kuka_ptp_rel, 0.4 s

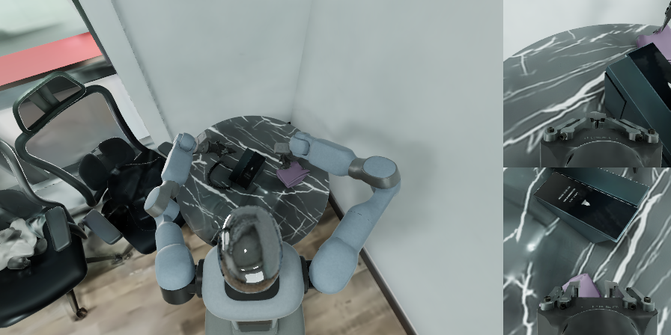R joints 37 51 -89 84 41 -29 -38, 571 -153 103, 20 20 -96, 98 -5 20, 36. L joints 1 -70 22 -32 -17 4 65, 684 73 60, 20 -74 -64, -96 -27 1, 0. Camera -113 -6 1377, 47 0 -88, -3 -100 -1

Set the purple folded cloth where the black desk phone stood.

R: PTP_REL {A1 2.01, A2 10.65, A3 -8.43, A4 -12.31, A5 -12.40, A6 18.70, A7 -15.32}
R: GRIP(42.0)
L: PTP_REL {A1 -0.09, A2 -0.07, A3 0.01, A4 0.15, A5 0.00, A6 -0.06, A7 0.09}
